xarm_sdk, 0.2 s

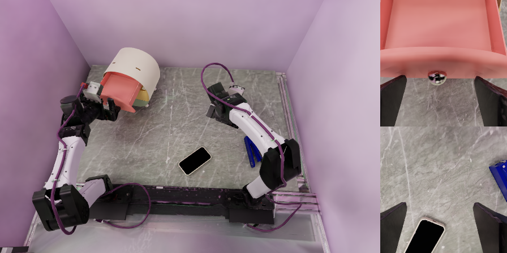R 315 -185 160, 50 -23 -84, -40 -92 2, 89. L 333 313 209, 89 -25 -38, -26 -97 2, 89. Camera -162 -49 974, 47 1 -88, 4 -100 1
right.set_servo_cartesian([315.2, -184.9, 159.9, 178.7, -33.3, -22.7])
right.set_gripper_position(843)
left.set_servo_cartesian([332.7, 313.0, 208.6, 176.6, -67.6, -11.7])
left.set_gripper_position(845)

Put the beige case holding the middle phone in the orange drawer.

right.set_servo_cartesian([315.3, -184.9, 159.9, 178.8, -33.3, -22.7])
right.set_gripper_position(849)
left.set_servo_cartesian([319.9, 314.7, 210.0, 177.8, -67.6, -12.5])
left.set_gripper_position(847)
